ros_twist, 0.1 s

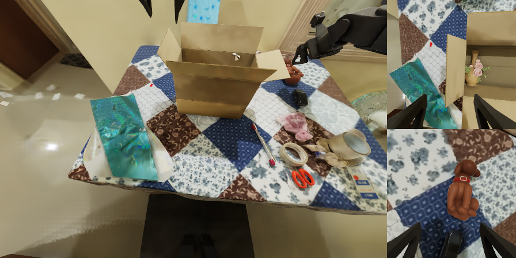R 723 -434 138, 49 -8 -87, 19 -96 20, 74. L 594 95 320, 31 12 -94, -9 -98 -15, 58. Base. Camera 218 25 435, 50 0 -87, 0 -100 1

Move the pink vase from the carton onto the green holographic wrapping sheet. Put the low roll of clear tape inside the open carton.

right_twist: {linear: {x: -0.131, y: 0.032, z: -0.011}, angular: {x: -0.09, y: 0.16, z: 0.69}}
right_gripper: {position: 0.069}
left_twist: {linear: {x: -0.015, y: -0.041, z: -0.098}, angular: {x: -0.08, y: 0.20, z: 0.04}}
left_gripper: {position: 0.051}
cmd_vel: {linear: {x: 0.000, y: 0.000}, angular: {z: 0.00}}
